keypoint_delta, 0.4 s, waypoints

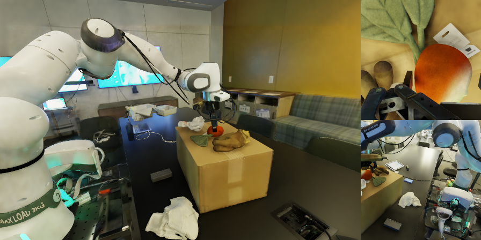R 168 302 748, 8 99 8, 12 -8 99, 85. Camera 613, -2 31 95, 100 6 0

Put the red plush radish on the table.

R504531501505501505504500496
